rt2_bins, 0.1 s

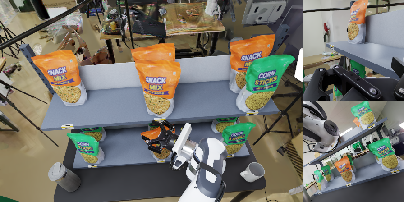R 408 70 488, 45 89 10, 89 -45 -4, 88. Camera -7 -1 1182, 64 6 -77, 4 -100 -5

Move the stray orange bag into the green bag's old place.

0 130 114 141 129 129 128 0
